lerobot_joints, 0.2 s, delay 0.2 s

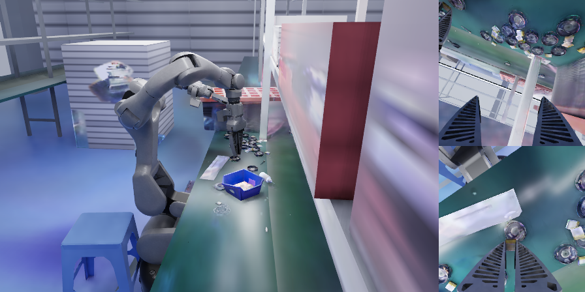R joints 52 -18 -120 -105 39 -11 71, 429 1 49, 8 -5 -100, 53 85 0, 18. L joints 138 57 -107 -166 14 -21 -70, 376 273 225, 93 -1 -37, -12 94 -33, 119. Camera 494 -1488 625, -9 93 -34, 99 10 0
{"right_j1.pos": 51.7, "right_j2.pos": -18.0, "right_j3.pos": -120.1, "right_j4.pos": -105.5, "right_j5.pos": 39.0, "right_j6.pos": -11.2, "right_j7.pos": 71.1, "right_grip.pos": 15, "left_j1.pos": 138.3, "left_j2.pos": 57.2, "left_j3.pos": -107.1, "left_j4.pos": -166.3, "left_j5.pos": 13.6, "left_j6.pos": -21.1, "left_j7.pos": -69.8, "left_grip.pos": 99}

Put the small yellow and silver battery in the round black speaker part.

{"right_j1.pos": 50.0, "right_j2.pos": -18.6, "right_j3.pos": -120.9, "right_j4.pos": -102.5, "right_j5.pos": 28.8, "right_j6.pos": 15.4, "right_j7.pos": 69.5, "right_grip.pos": 12, "left_j1.pos": 138.3, "left_j2.pos": 57.2, "left_j3.pos": -107.1, "left_j4.pos": -166.3, "left_j5.pos": 13.6, "left_j6.pos": -21.1, "left_j7.pos": -69.8, "left_grip.pos": 99}
